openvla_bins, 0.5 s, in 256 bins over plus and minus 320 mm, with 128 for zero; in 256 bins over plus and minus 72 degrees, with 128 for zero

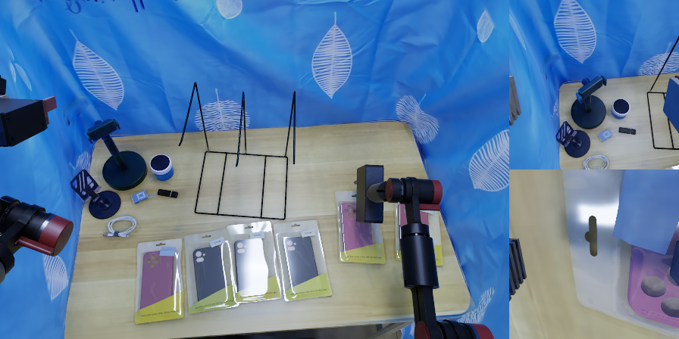R 289 76 1082, 2 11 99, -5 99 -11, 70. L -373 -109 634, 3 -37 93, 100 4 -2, 70. Camera 1005, 0 -51 -86

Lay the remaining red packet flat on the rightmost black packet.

128 137 122 128 128 128 255 128 128 128 128 128 128 255
